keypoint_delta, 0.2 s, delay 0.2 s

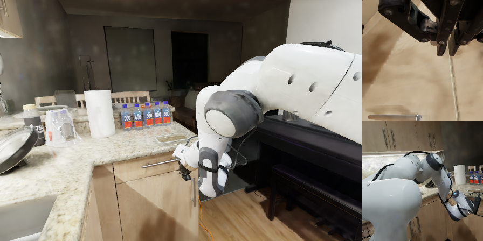R -17 487 832, -30 68 67, -23 -73 64, 12. Camera 356, -1 25 97, 100 3 0

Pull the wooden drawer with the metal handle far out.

R438432465511514494499477522
